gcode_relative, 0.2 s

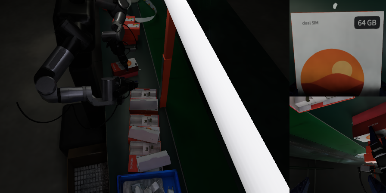R 234 -253 247, 40 68 -62, -87 50 -1, 79. L 229 41 83, 27 6 -96, 21 -98 0, 91. Camera 181 -1111 1177, 10 61 -78, 99 -16 0

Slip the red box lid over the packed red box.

T1 G91 G1 X0.0 Y0.0 Z0.0 A0.0 B0.0 C0.0 S80.0
T2 G91 G1 X-0.3 Y-0.5 Z-4.4 A0.0 B0.0 C0.0 S71.9
